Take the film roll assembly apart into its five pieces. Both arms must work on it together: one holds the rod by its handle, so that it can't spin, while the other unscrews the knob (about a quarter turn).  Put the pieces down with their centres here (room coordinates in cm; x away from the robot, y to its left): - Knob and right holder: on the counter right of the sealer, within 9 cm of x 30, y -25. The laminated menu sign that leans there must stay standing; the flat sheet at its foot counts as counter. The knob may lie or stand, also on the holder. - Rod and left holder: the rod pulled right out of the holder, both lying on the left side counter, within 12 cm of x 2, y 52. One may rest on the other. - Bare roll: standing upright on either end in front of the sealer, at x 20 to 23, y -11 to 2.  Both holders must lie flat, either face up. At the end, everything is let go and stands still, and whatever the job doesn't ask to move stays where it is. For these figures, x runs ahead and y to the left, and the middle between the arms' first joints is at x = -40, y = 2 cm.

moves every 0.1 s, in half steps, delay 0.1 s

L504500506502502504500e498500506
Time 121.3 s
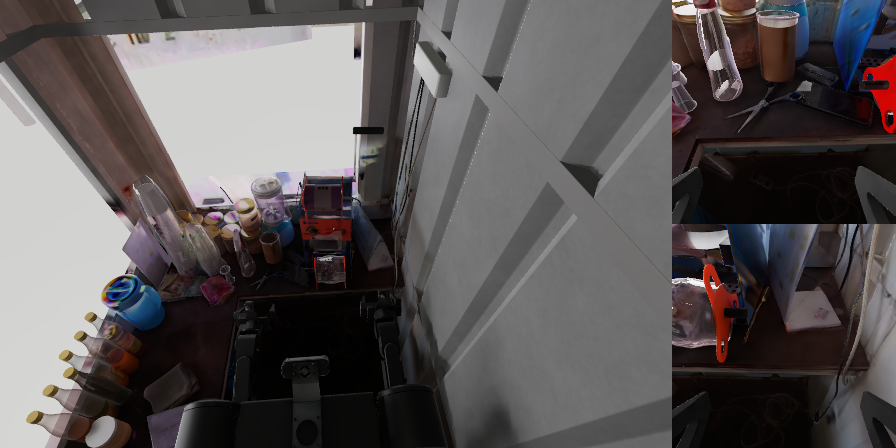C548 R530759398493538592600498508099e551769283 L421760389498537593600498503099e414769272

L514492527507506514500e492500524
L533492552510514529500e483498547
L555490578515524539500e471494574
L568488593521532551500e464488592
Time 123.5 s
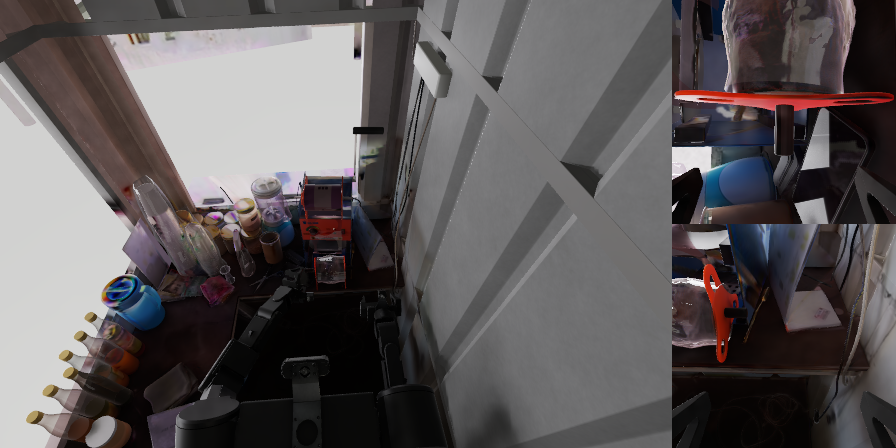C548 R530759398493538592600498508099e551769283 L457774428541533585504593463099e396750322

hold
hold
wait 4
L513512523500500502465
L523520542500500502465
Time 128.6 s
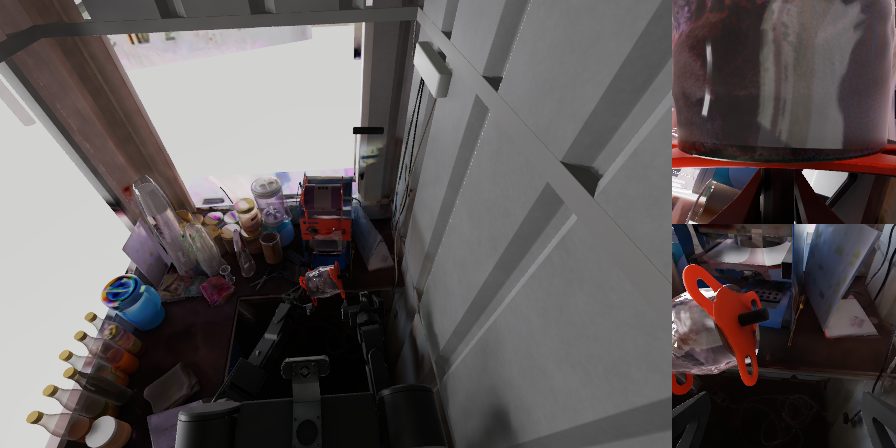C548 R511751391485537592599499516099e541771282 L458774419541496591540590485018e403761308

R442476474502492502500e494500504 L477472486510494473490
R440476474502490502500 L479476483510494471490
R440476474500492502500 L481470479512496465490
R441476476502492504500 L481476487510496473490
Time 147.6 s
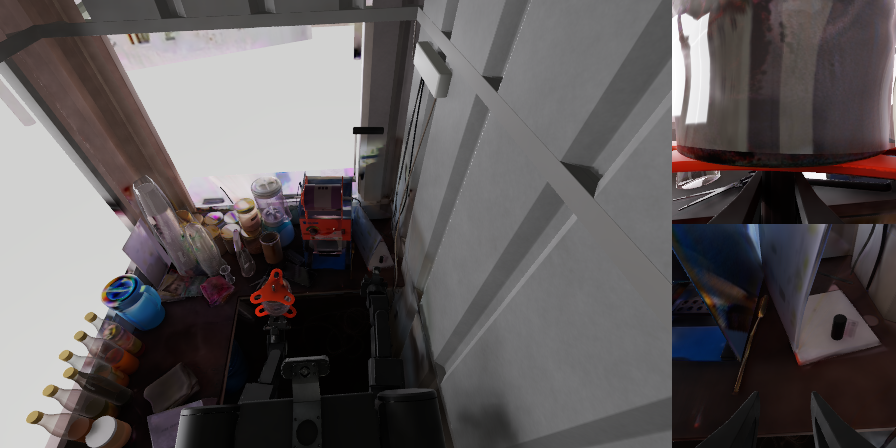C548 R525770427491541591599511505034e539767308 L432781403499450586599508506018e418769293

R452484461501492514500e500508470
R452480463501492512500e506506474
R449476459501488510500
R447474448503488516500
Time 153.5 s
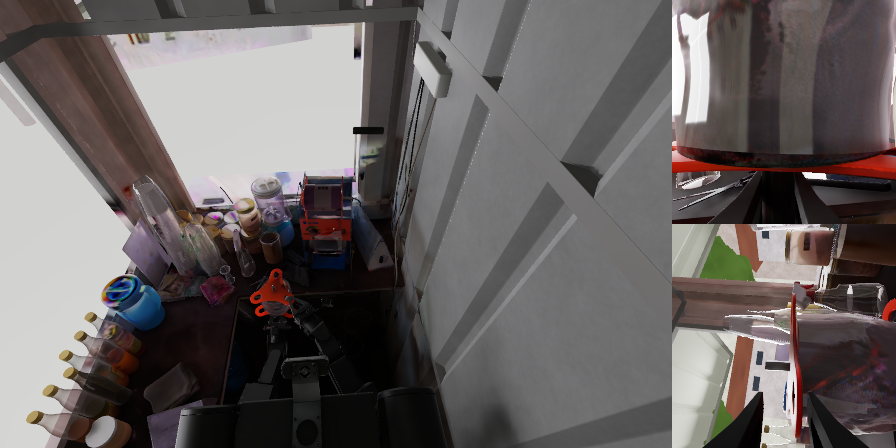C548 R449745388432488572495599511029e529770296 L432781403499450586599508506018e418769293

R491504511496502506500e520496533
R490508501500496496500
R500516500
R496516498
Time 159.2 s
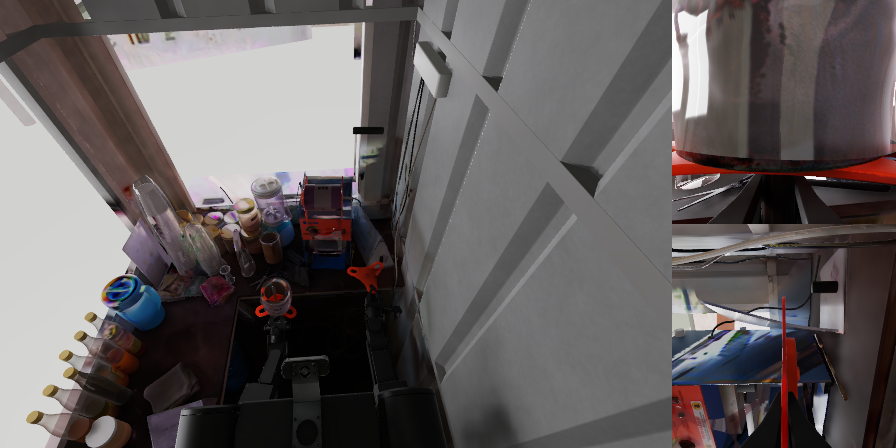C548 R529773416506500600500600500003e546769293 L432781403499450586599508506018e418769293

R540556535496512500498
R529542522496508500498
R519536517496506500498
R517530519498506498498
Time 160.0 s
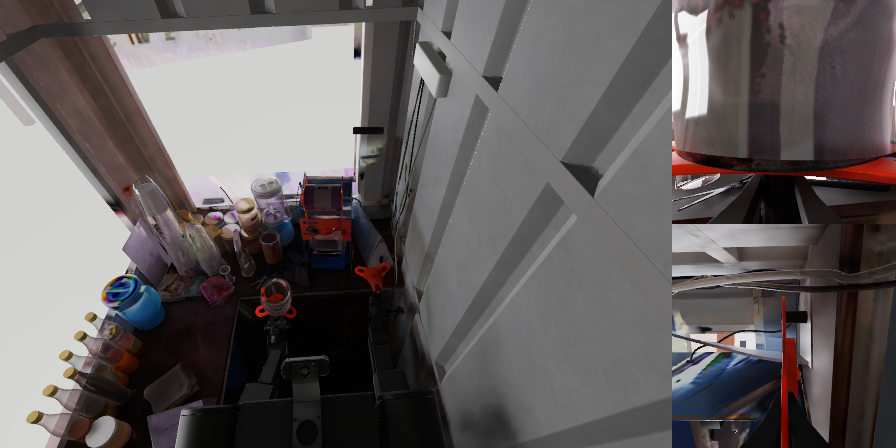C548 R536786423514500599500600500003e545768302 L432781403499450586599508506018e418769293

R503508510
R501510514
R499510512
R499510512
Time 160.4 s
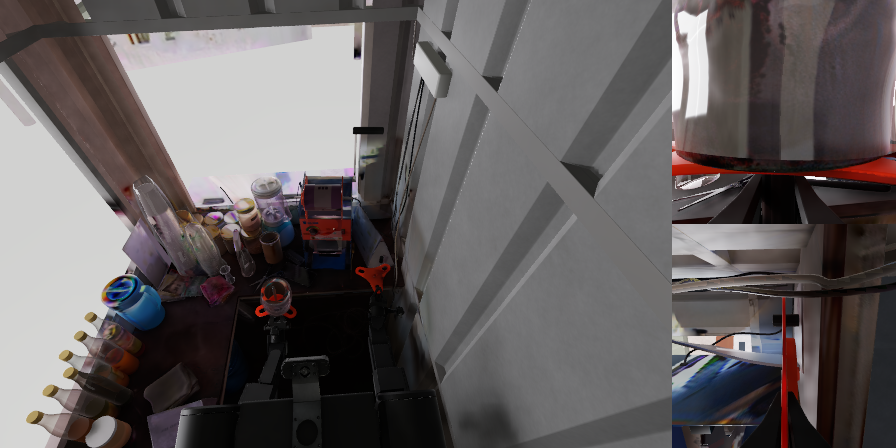C548 R537789424514500599500600500003e545767304 L432781403499450586599508506018e418769293

R499510512
R499504510
R497500508
R498496504
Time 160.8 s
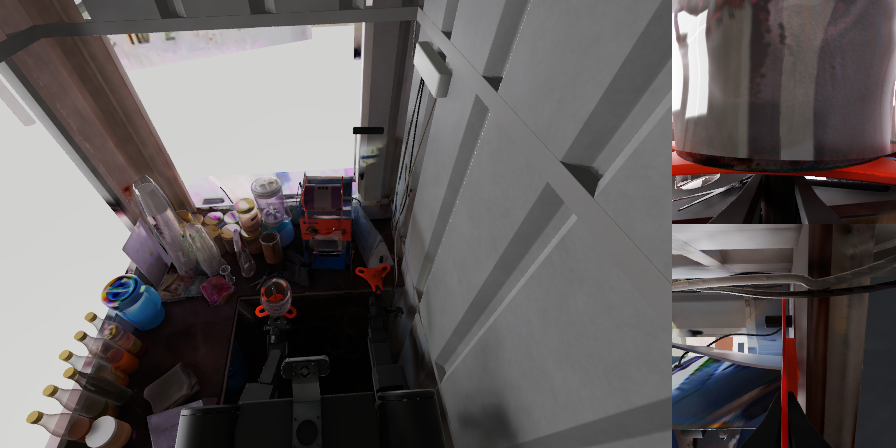C548 R537791425515501599500600499003e545767306 L432781403499450586599508506018e418769293

R500496504
R498496504
R500496504
R500496504
R502496504
hold
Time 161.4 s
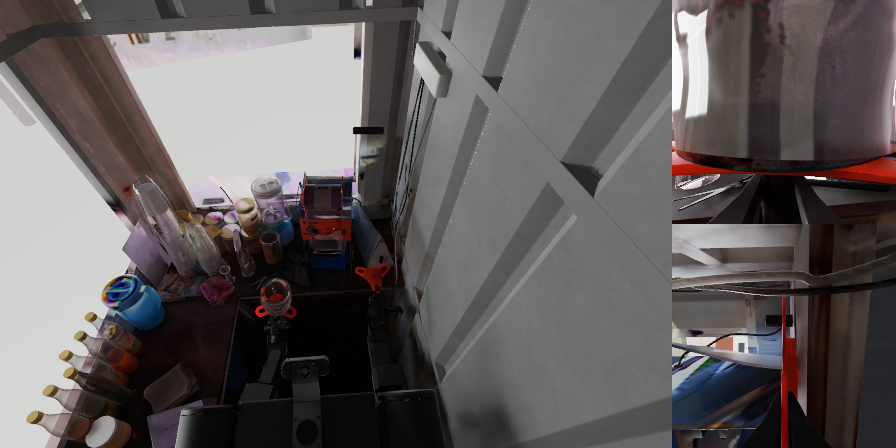C548 R536791425515500599500600500003e544767306 L432781403499450586599508506018e418769293

hold
hold
R500500500500500500518
R500500500500500500518
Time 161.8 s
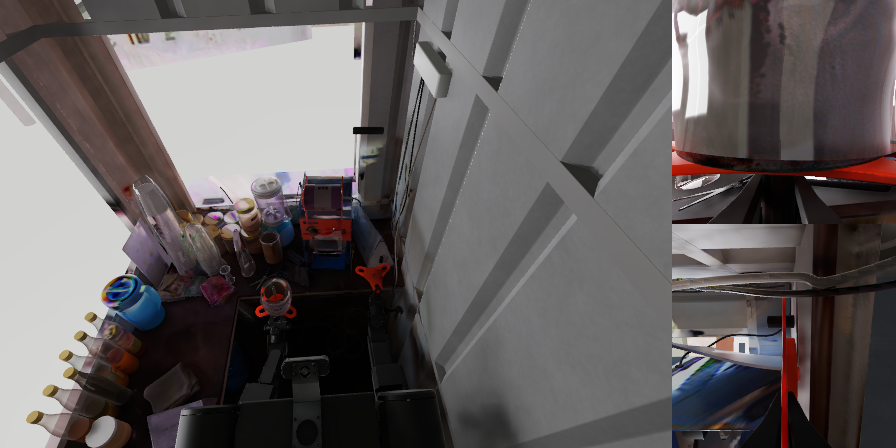C548 R537790426515500599500600500005e544767306 L432781403499450586599508506018e418769293

R500500500500500500515
hold
hold
hold
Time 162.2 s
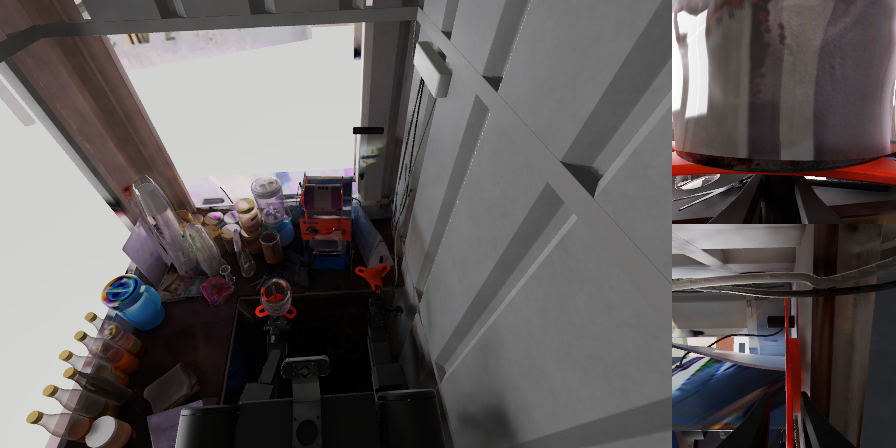C548 R537790426515500599500600500020e544767306 L432781403499450586599508506018e418769293

hold
R494500472500500498511
R488498443500500498511
R462488433500494494509
R440484444499490488500
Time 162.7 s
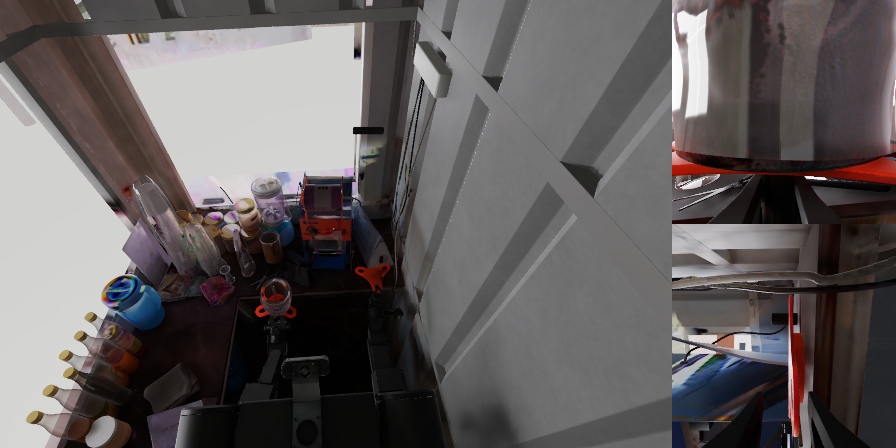C548 R535790421515500599502600499030e544768302 L432781403499450586599508506018e418769293

R426464463503486486500
R449466481505490492500
R451468481505490492500
R444480472501488486500
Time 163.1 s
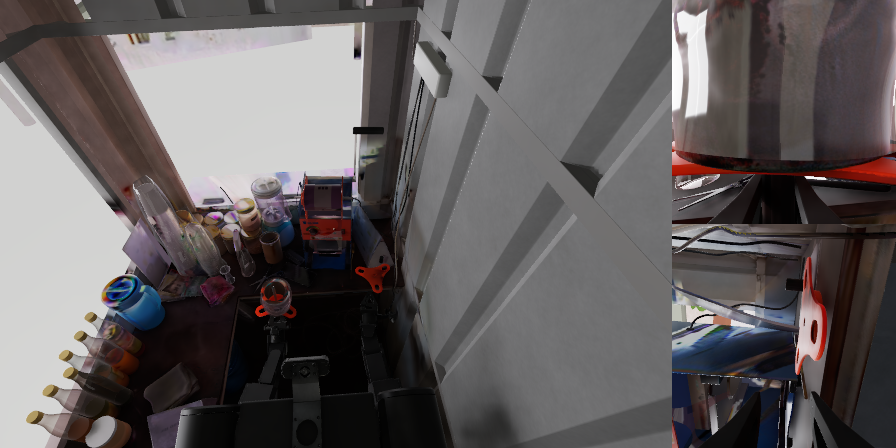C548 R526785415509499600510599500032e543770294 L432781403499450586599508506018e418769293

R424474463501486486500
R442478472503490492500
R442470474503488490500
R440472472501486484500
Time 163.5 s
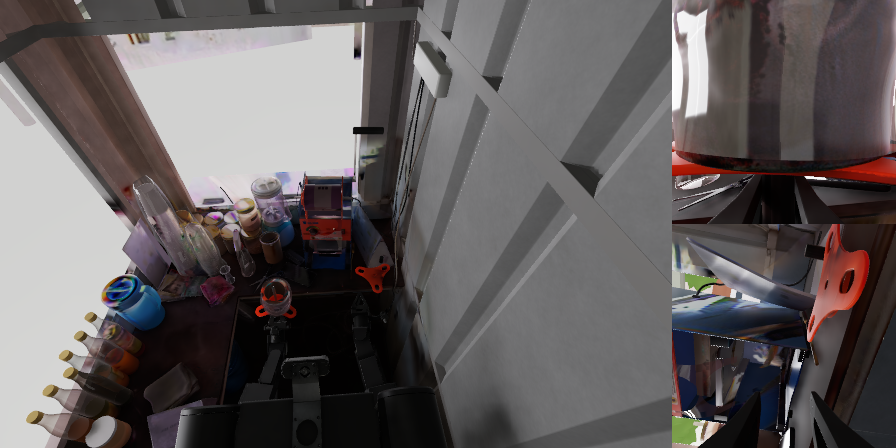C548 R514781411501499600522598501032e541770291 L432781403499450586599508506018e418769293

R428464463503484484500
R450478473503488490500
R450474473503488490500
R444472468499486484500
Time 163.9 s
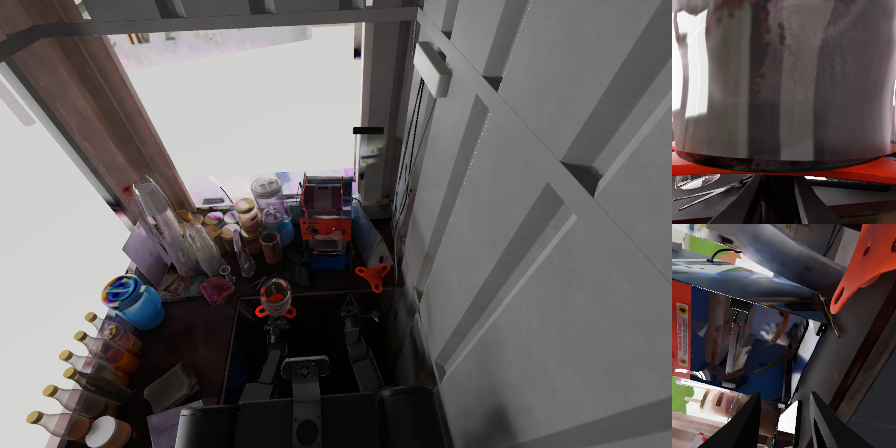C548 R505776407494498600532595504032e541770289 L432781403499450586599508506018e418769293

R432460462501482484500e513500491
R427448455503480478500e516498495
R421440451504474470500
R427434447504472470500
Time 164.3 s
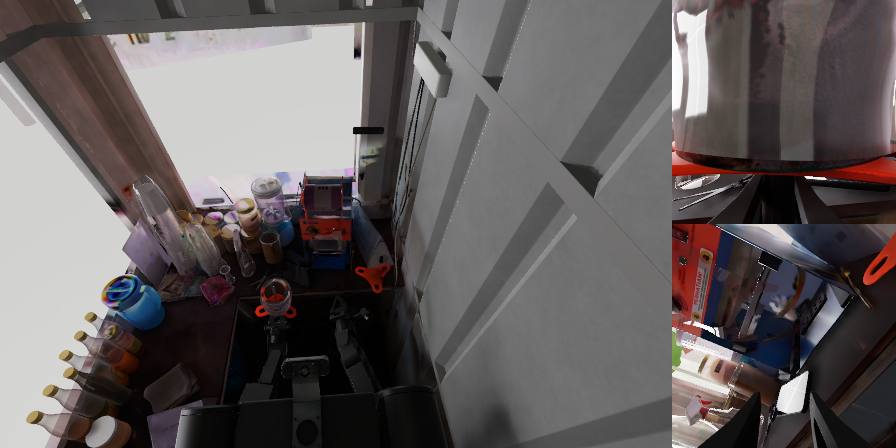C548 R492769402484501599545589507032e542770289 L432781403499450586599508506018e418769293

R429430445506474470500
R429430445506474472500
R427428445506472472500
R431428451506472470500
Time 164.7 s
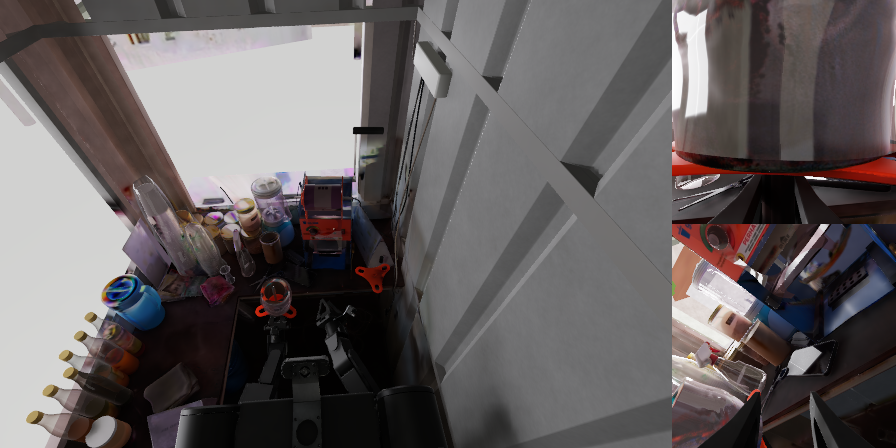C548 R477758391466508594565574517032e544769293 L432781403499450586599508506018e418769293

R435426458506472470500
R436434464506472472500
R436444468506470472500e496486564
R441458476506472468500e496482568
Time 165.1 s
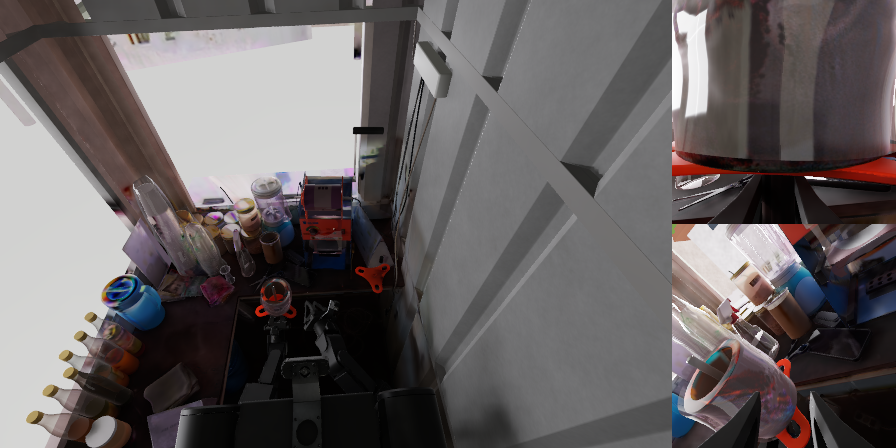C548 R465746385452516586575558532032e544767305 L432781403499450586599508506018e418769293

R445466482504474470500
R443472486504472470500
R448476493506474468500
R454484497504474466500
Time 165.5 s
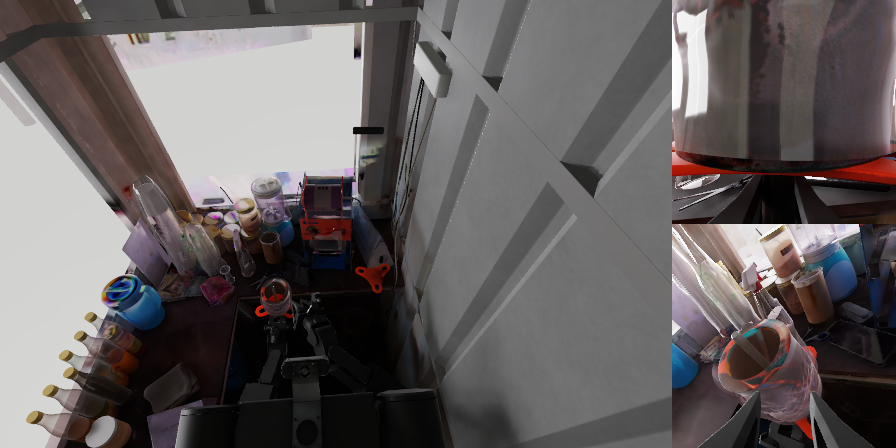C548 R455740384443525578579542544032e542763318 L432781403499450586599508506018e418769293

R454488499502474466500
R456492503504476464500
R454494501504476464500
R472500500503486478500
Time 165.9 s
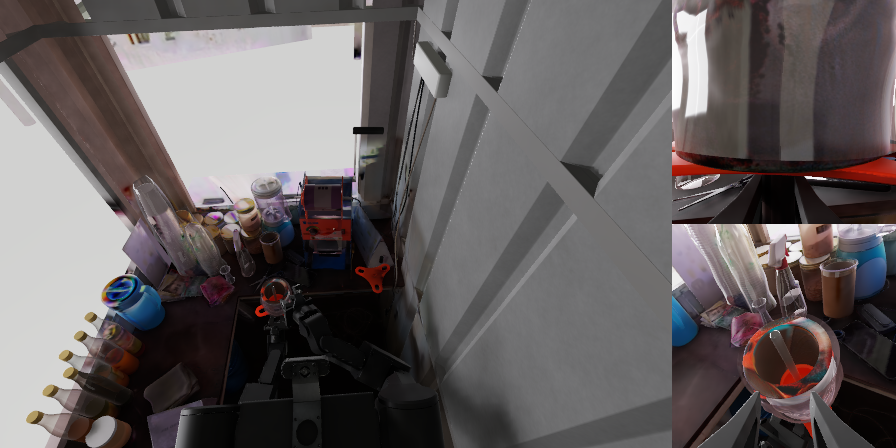C548 R445737384437540567577520561032e540754335 L432781403499450586599508506018e418769293

R474498498503488482500
R468504492497484478500
R464494498501484478500
R478492501503490490500e483482521
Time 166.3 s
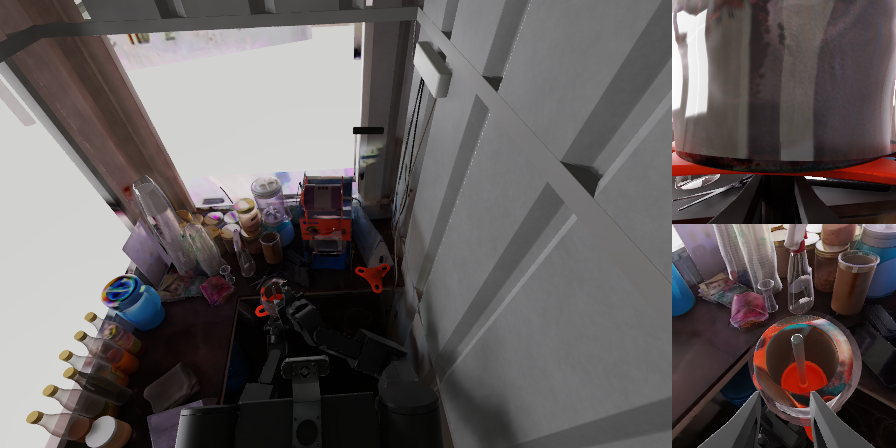C548 R440734385437547562574509567032e538748343 L432781403499450586599508506018e418769293

R482506495499492490500e489492509
R486512495497492488500
R482506497499492488500
R482498499501492488500
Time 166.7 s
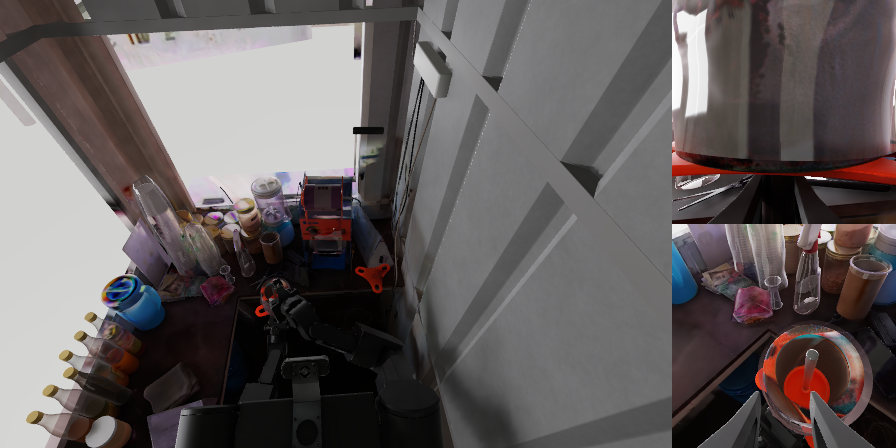C548 R438734385438551560571504570032e535744348 L432781403499450586599508506018e418769293

R480502495499490488500
R480504493499490488500
R488506495499494492500
R490508493
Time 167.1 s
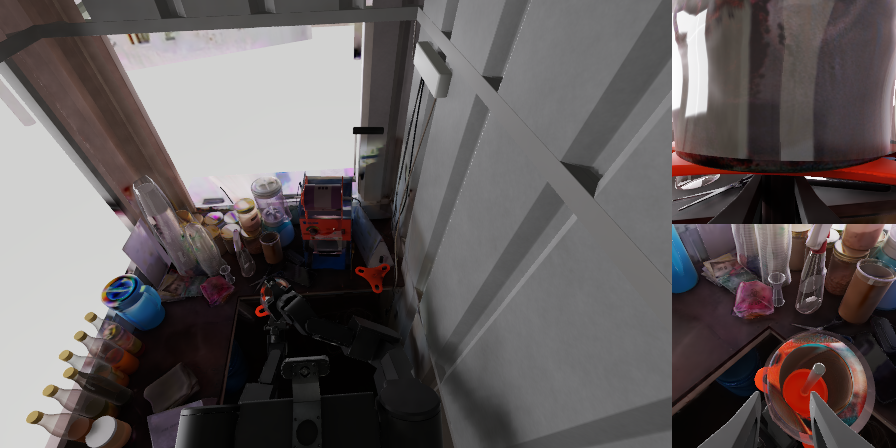C548 R435733385438554558568499573032e533741351 L432781403499450586599508506018e418769293

R495512492
R497512492
R497510492
R497510492
R498508494
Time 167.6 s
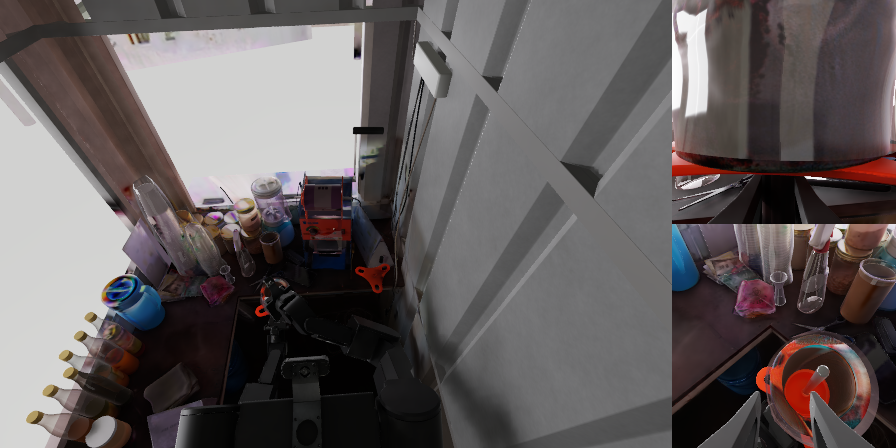C548 R435733384438555557567499574032e533740351 L432781403499450586599508506018e418769293

R498506496
R500504498
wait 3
R483522513495500492500
R468540526489500485500
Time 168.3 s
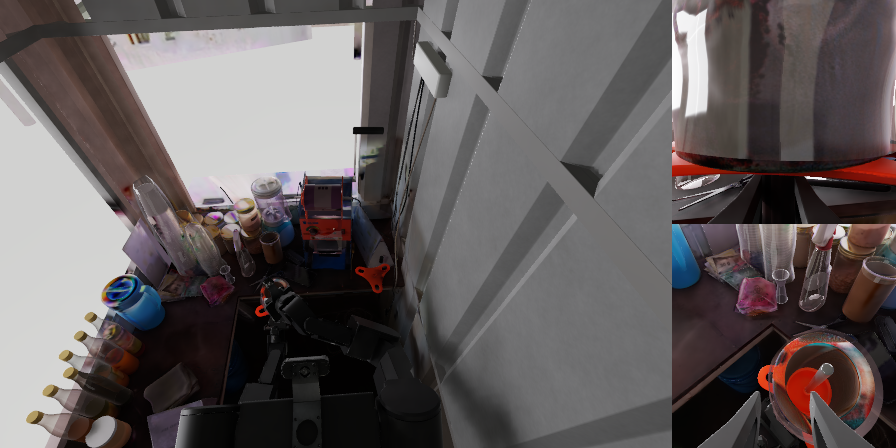C548 R434735384439557555566500575032e531740352 L432781403499450586599508506018e418769293

R464540532489500483500
R474532528493500488500
R482532523495502492500
R487530517494502494500
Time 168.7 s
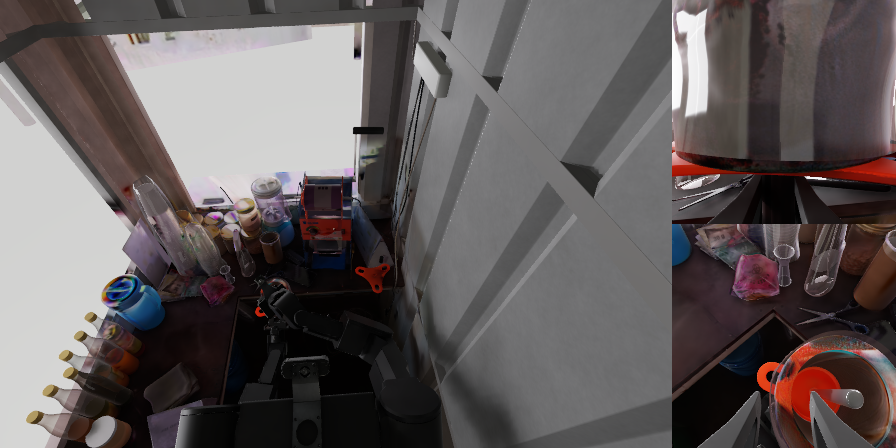C548 R428743389445566550566499575032e526737353 L432781403499450586599508506018e418769293

R487520511
R491514509e495488510
R494514506e499488510
R499512508
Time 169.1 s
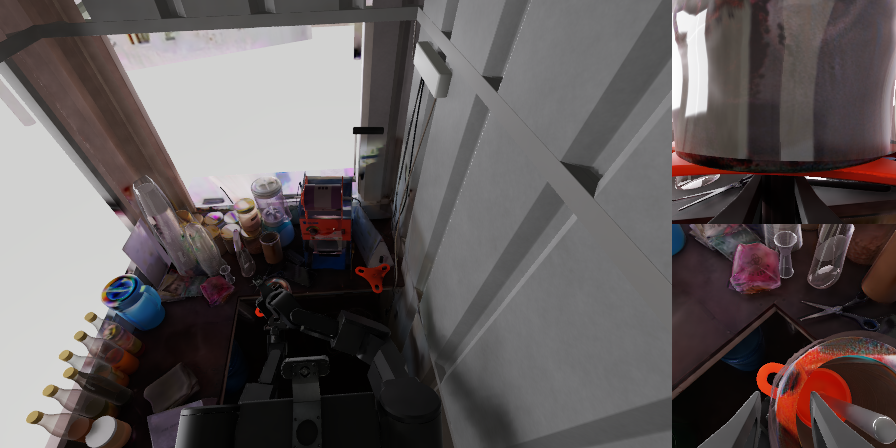C548 R426747389445568548566500575032e525737354 L432781403499450586599508506018e418769293

R501510510
R501514508
R500516506
R502512504
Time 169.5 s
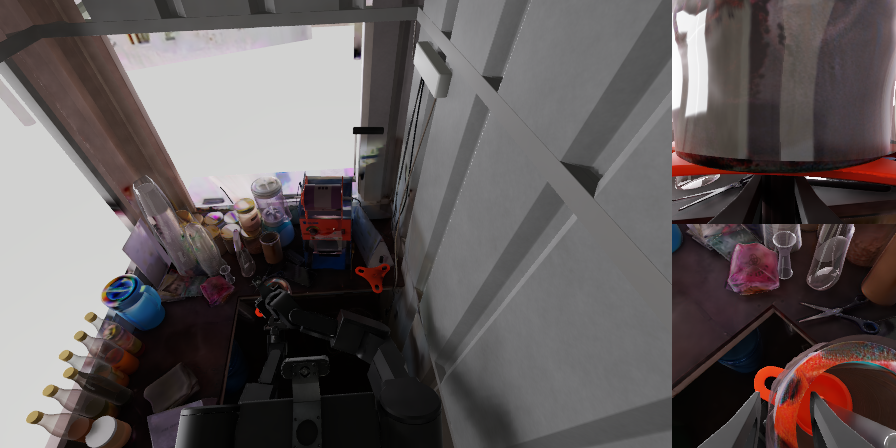C548 R425749391445567549566499575032e525736354 L432781403499450586599508506018e418769293

R502506502
R502504500
R502504500
R504504500
R502504500
hold
R500502500500500498468
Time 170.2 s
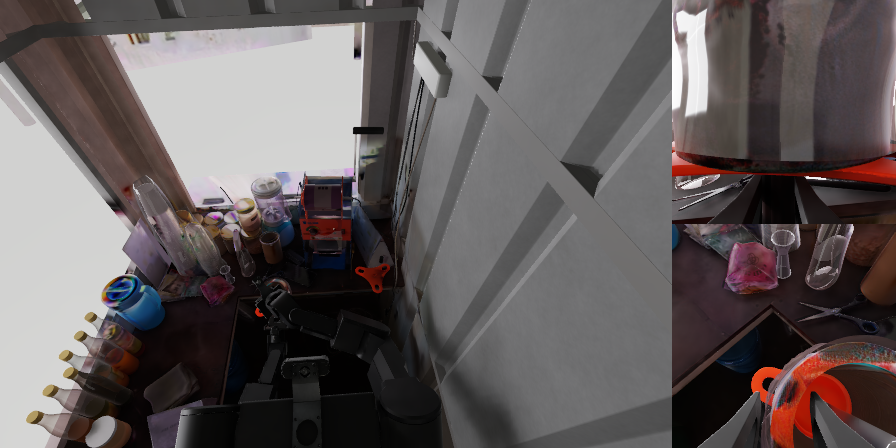C548 R425749391445567550566498575032e524736354 L432781403499450586599508506018e418769293

R502502500500500498468
R502502500500500500481
R500500500500500500481
R500500500500500500481
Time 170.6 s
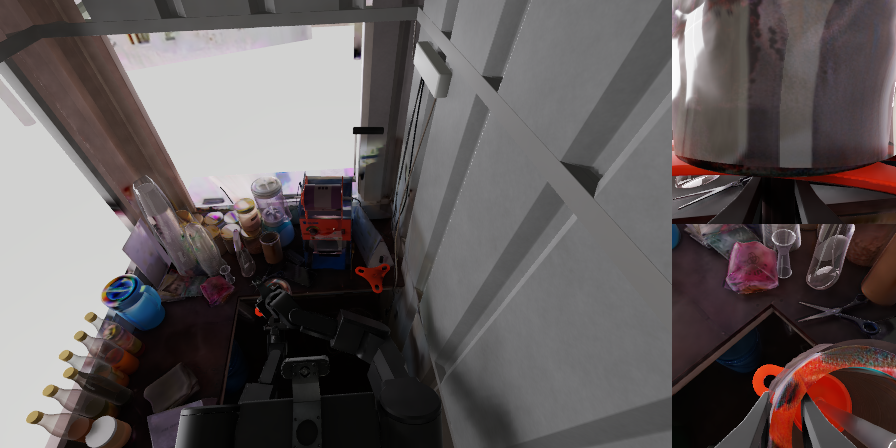C548 R425749391445567549566498575020e524736354 L432781403499450587599508506018e418769293

R500496500 L499506492496498500490
R502492500 L497516484488494501490
R502480498 L494534466476490500490
R502472498 L491550447468488502490
R502460500 L488552439466486506490
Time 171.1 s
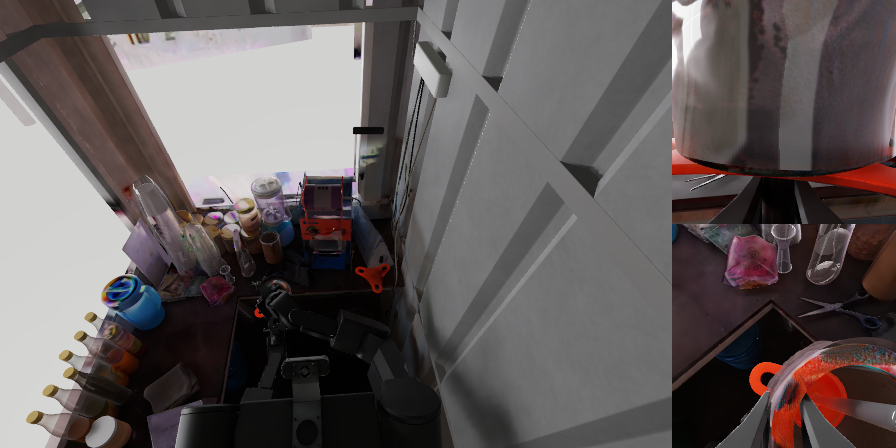C548 R425751390447570548566499575019e524736354 L431784400495460592599510510018e419769288

R502448506506500504490 L482548437465484508490
R501440512508502505490 L480536439467486512490
R501436510508502507490 L479522447469488518490
R500436506508500507490e502466524 L477510450471490520490e474494444
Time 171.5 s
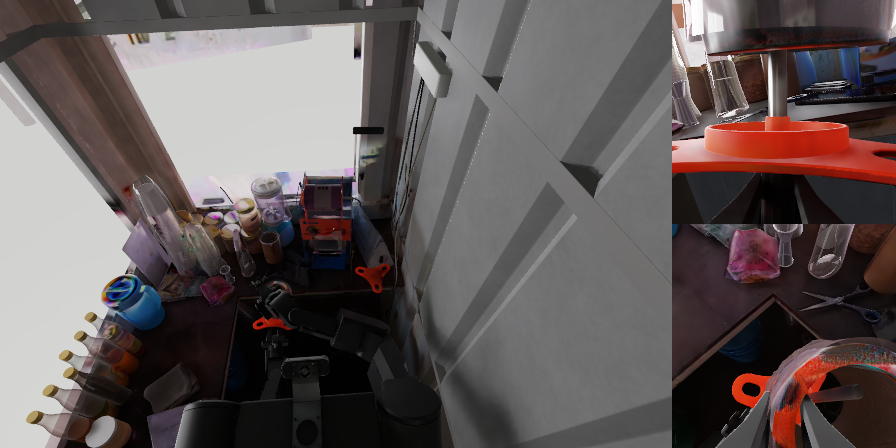C548 R426748389448571547566499575019e524735356 L427794389486485598596521517018e419770274

R500438506506498506490e504464526 L471508450472490522490e467492448
R500438504508496503490 L477504452472494524490
R504448502506500504490 L481510451471492520490
R515454511506504504490 L483492455472496524490
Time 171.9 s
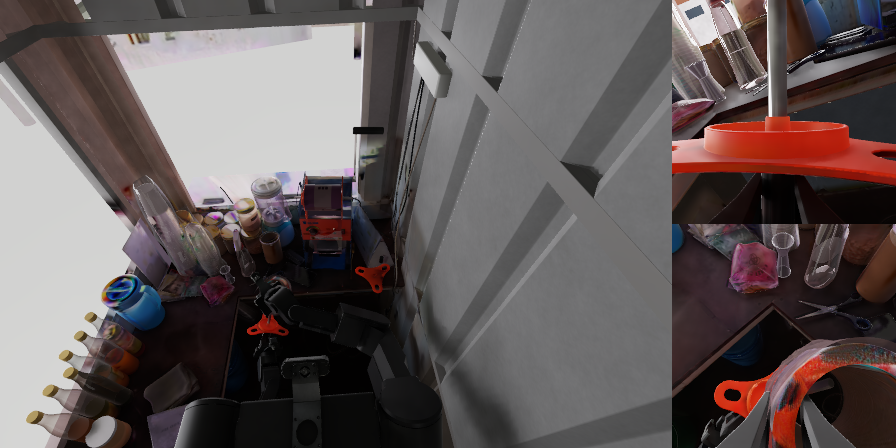C548 R427742389448571547566499575019e525731358 L420796381478503597590540519018e414769265

R529456520506508504490 L477478460472498526490
R548458535508514507490 L474458466476502527490
R557460544508516507490e545476517 L476448472478504529490
R561468546506518504490e547476515 L478442474478506529490
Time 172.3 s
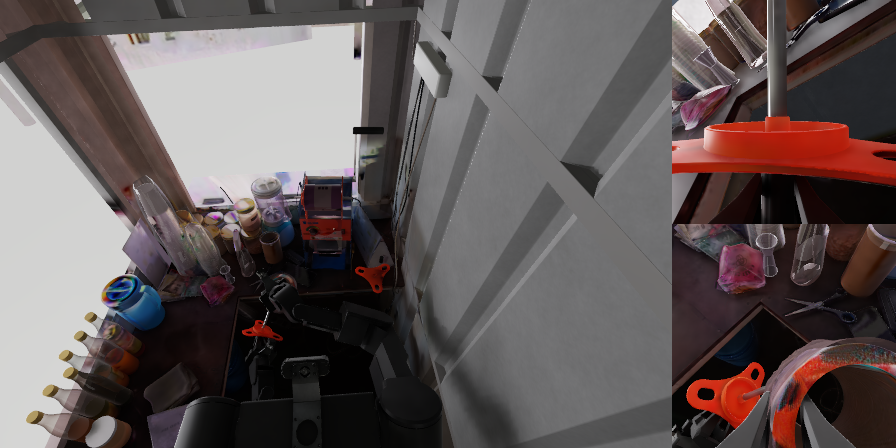C548 R435739393451570552573500569019e529729359 L414791374474521594578562508018e404765258

R563474548506516500490 L472440474476504529490
R561492548504516500490 L466438474478504529490
R559496548504518502490 L468442476480506527490
R540492535502514502490 L481460483489504517490
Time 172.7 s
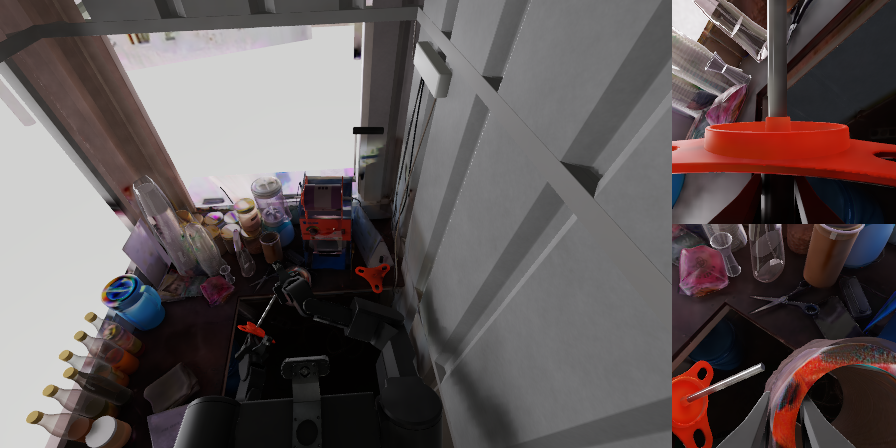C548 R445740400457571556579499561019e536728360 L409783371471532590567574495018e394760256

R540502539502512500490 L471468484493502516490
R545510545500514500490 L457478481487502517490
R545512545498514500490 L455478483487502517490
R551518549498516500490 L439476486491500515490
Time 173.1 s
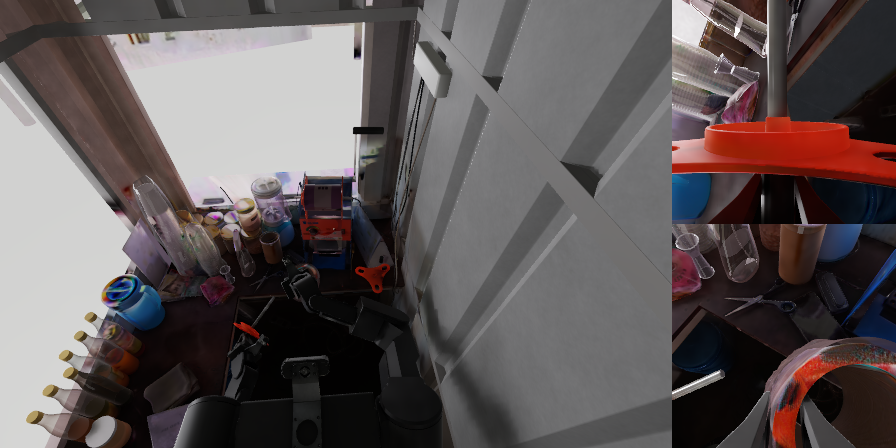C548 R454744407464572559584498554019e541728360 L402777368469536588555582486018e384754255

R549520549498516500490 L439480486491502513490
R543516543498514500490e520492501 L439488482489500513490
R541514545498512500490e518490503 L431490485491500511490
R541512547500512498490 L431494487493502508490
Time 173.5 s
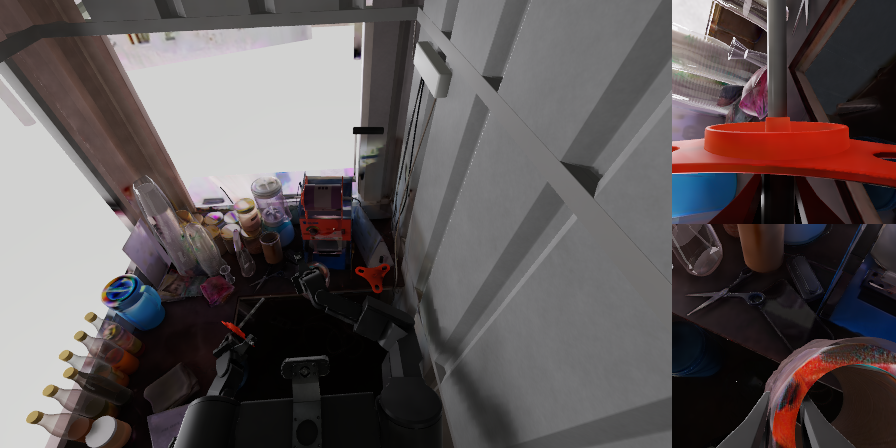C548 R461751414470575559589499546019e544729359 L391773367468539587550584481018e374747254

R539512549498512498490 L419496485493500512490
R537510551498512498490 L411502486491500511490
R537508553498512498490 L411510486491500509490
R537506554498512500490 L405512484491498511490
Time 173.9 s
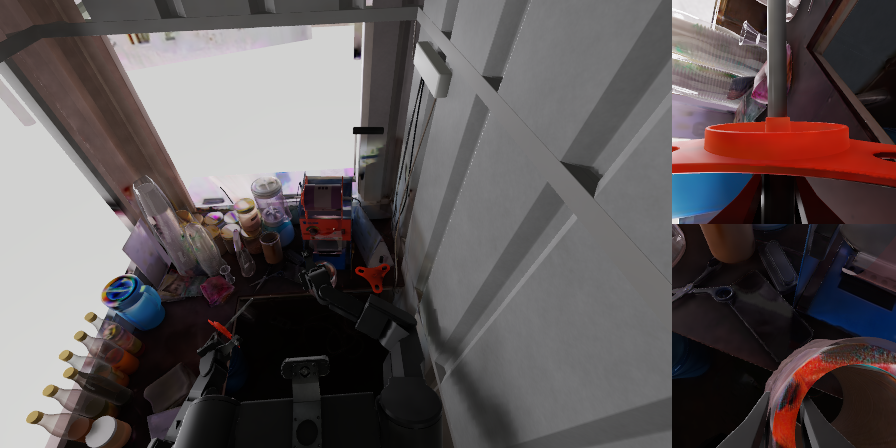C548 R468758421476579557591498541019e545729359 L378770366470538587544587477018e366739252

R527492544502508500490 L431514485491496507490
R525490544502508500490 L431512485491496507490
R521492545502508502490 L425510487491498507490
R525498552500510500490 L403508484491498511490
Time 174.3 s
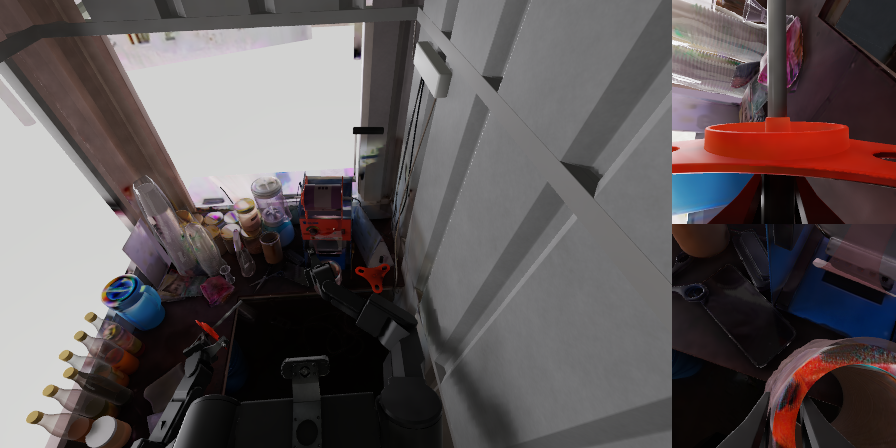C548 R472762426479580556593498537019e546729359 L368770365469539587541588475018e361733251

R521492541502508500490 L425508487493496508490
R508486531 L433512486491496507490
R497482522504500504490 L439512486494498506490
R497486520 L431508485491496507490
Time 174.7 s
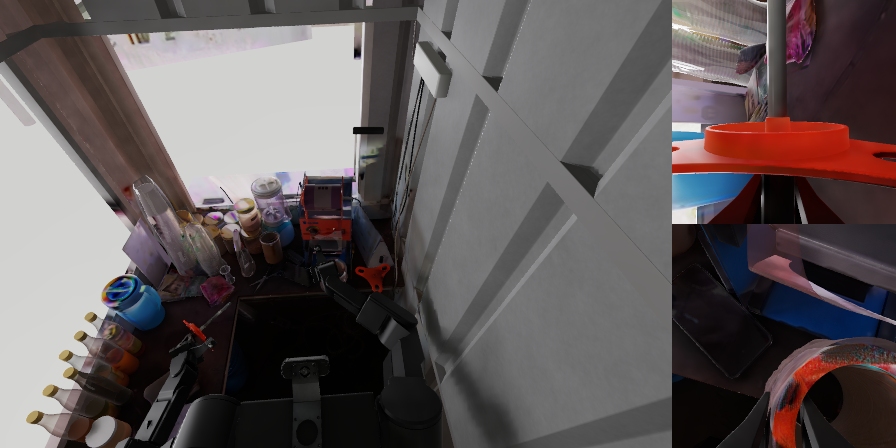C548 R477766431483581556594496534019e546728359 L356770364469540586536589472018e357726251

R497484520 L437508486494494506490
R497480520504502504490 L451508489496496506490
R493478518 L457510487494496504490
R491478515 L463510488494496504490
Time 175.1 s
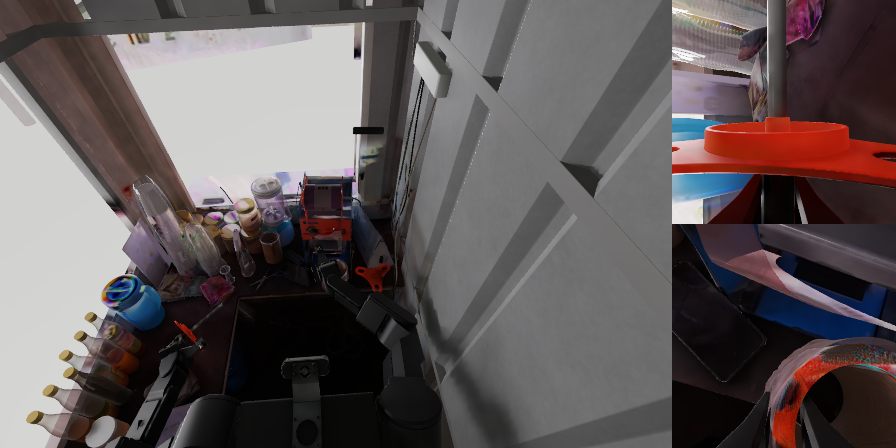C548 R478768433484582556594496533019e545728359 L349770364468540586535589471018e355723251

R489482511 L471506490496496504490
R491486511 L481508491
R491492509 L485508489
R493498508 L485508489
